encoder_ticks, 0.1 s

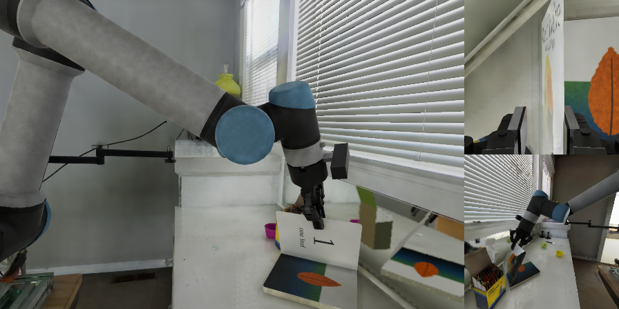R joints -196 -70 100 -139 -72 28, 686 16 149, 39 20 -90, -58 -71 -41, 22. Camera 347 -496 354, 26 96 -12, 97 -26 2
-187,1246,3190,463,1224,2365,22

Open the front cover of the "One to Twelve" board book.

-193,1244,3196,457,1235,2362,0
